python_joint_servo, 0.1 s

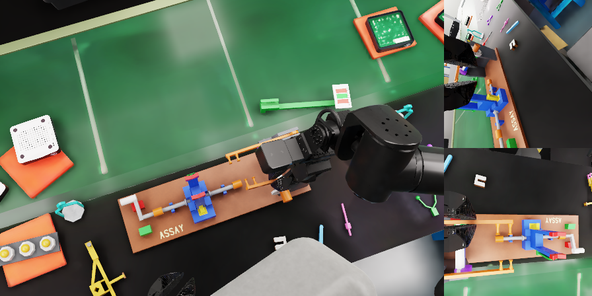R joints -39 -59 53 -139 -5 65 64, 327 -138 172, 0 37 -93, 100 1 0, 6. L joints -6 95 -66 -153 -119 -4 -22, 195 100 177, 41 -62 -67, 68 69 -23, 20. Camera 153 38 1142, 28 -9 -96, -32 -95 0
right.servo_j([-0.683, -1.028, 0.927, -2.418, -0.094, 1.130, 1.115])
right.gripper.move(0.006)
left.servo_j([-0.101, 1.656, -1.148, -2.677, -2.085, -0.071, -0.388])
left.gripper.move(0.020)

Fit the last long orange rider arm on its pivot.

right.servo_j([-0.759, -0.983, 1.026, -2.426, -0.026, 1.219, 1.141])
right.gripper.move(0.000)
